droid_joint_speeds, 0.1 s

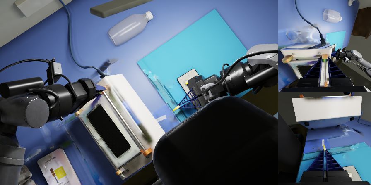R joints -10 -58 59 -78 20 -47 -55, 185 -136 43, 15 92 -36, 99 -17 -1, 7. L joints -46 50 -44 -94 93 65 54, 350 49 176, -4 -63 -78, 1 -78 63, 20. Camera 159 48 1162, 12 -9 -99, -58 -82 0

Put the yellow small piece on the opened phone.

[0.33, -0.19, -0.24, 0.27, -0.23, -0.31, -0.20, 1.00, 0.00, 0.00, 0.00, 0.00, 0.00, 0.00, 0.00, 1.00]
